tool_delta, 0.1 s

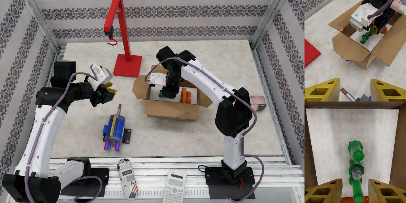R 56 808 507, -15 98 12, 14 -10 98, 27. L -163 666 431, 70 56 44, 53 0 -85, 31. Camera 956, -2 87 49, 100 2 0

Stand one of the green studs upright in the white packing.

R503504511499502500499 L500500500500500500499
